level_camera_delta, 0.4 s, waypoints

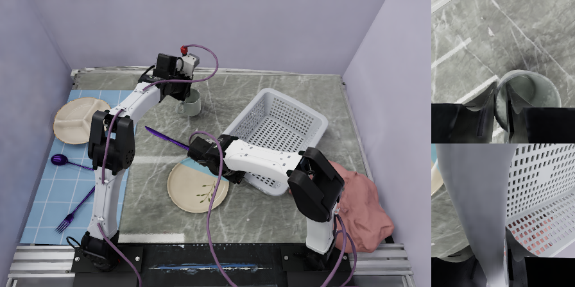R 106 868 421, 30 85 42, 50 -52 69, 18. L -94 862 743, 42 65 63, 83 0 -56, 12. Camera 961, 1 86 52, 100 -2 0

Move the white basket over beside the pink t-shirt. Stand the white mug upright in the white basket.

R510510502503506496482 L500497501501499500488
